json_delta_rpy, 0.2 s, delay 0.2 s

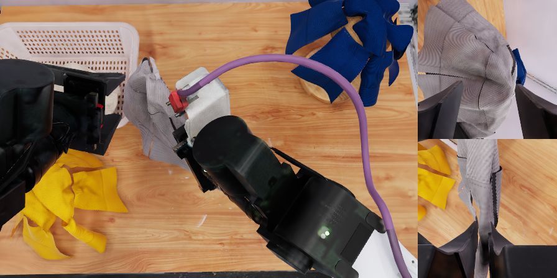R 288 25 312, 61 53 -58, 60 -79 -8, 13. L 350 140 356, 73 -12 -67, 65 -20 74, 64. Camera 149 1 823, 28 0 -96, -2 -100 0

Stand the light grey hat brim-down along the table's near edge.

{"right": {"position": {"x": 0.1, "y": -0.1, "z": -0.4}, "rotation": {"roll": -0.1, "pitch": 0.0, "yaw": -0.2}, "grip": 0.00}, "left": {"position": {"x": -17.5, "y": 4.4, "z": 16.0}, "rotation": {"roll": 0.5, "pitch": -0.2, "yaw": -0.4}}}
